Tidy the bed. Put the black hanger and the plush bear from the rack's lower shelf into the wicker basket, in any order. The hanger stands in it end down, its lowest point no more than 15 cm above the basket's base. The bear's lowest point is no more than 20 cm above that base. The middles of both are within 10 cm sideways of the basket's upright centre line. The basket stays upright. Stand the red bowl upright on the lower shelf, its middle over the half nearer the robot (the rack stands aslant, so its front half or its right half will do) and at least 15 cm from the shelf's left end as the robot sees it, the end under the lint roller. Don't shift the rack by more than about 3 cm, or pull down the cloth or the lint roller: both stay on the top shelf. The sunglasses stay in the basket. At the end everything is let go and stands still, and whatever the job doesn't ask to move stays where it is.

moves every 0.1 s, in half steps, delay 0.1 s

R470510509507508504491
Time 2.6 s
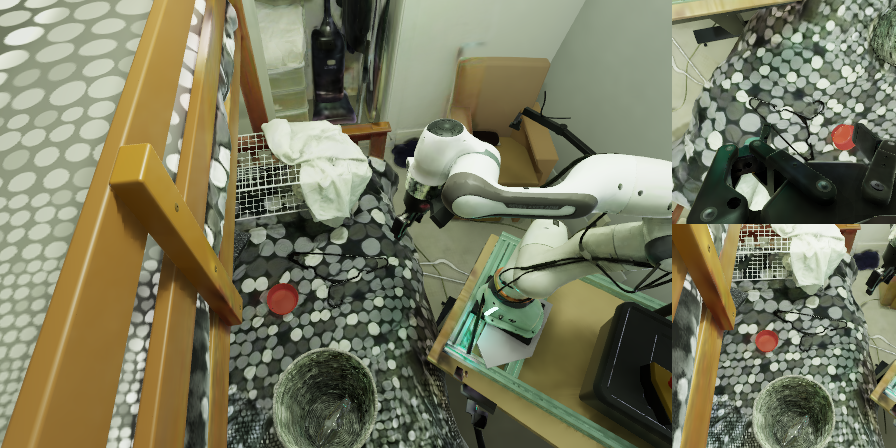C556 R546703381494599491430489429088e663636348

R441518519511518509491
R397534533522532515480
R368546546528542518486
R350554556533548521475
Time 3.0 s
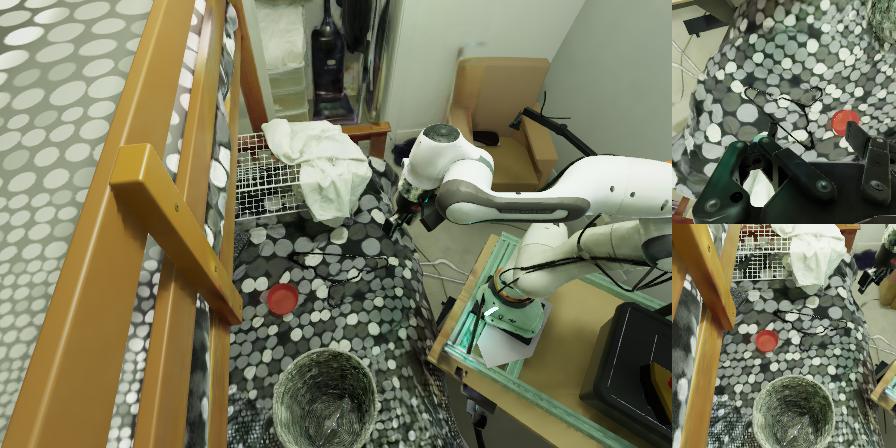C556 R540705383489599495427488433076e661635348

R341556558533550521485
R337552560533550521472
R331546559532550522481
R327544561532550525476
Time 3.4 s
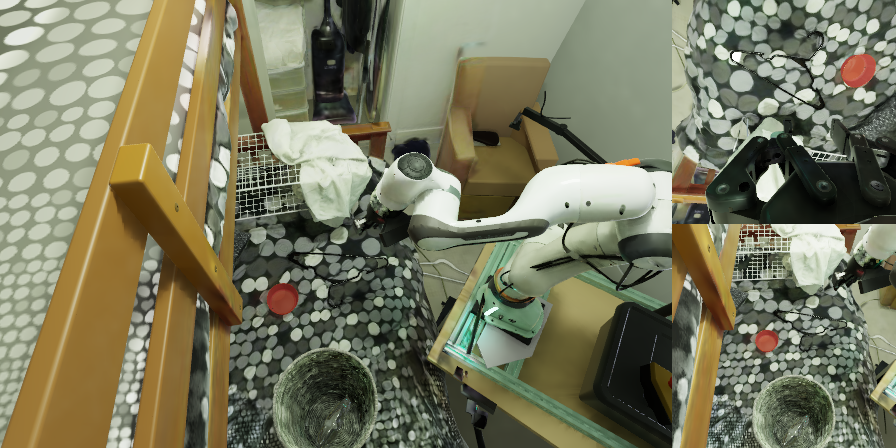C556 R516714391478595521412490453043e645632350

R322544562529550528486
R332548564526546528478
R367534548515534525487
R370536551513532526490
